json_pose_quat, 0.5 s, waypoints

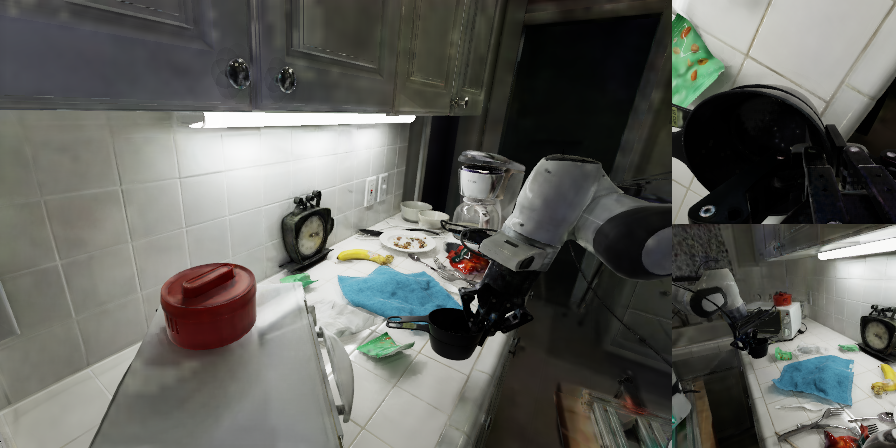R 342 -41 94, 22 8 -97, -93 -27 -23, 7. Camera 379 532 489, 39 -86 -34, -90 -43 4
{"arm": {"position": [0.342, -0.041, 0.094], "rotation": [0.098, -0.794, 0.596, -0.065], "gripper": 0.007}}

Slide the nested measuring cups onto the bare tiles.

{"arm": {"position": [0.344, -0.079, 0.081], "rotation": [0.078, -0.636, 0.762, -0.092], "gripper": 0.000}}
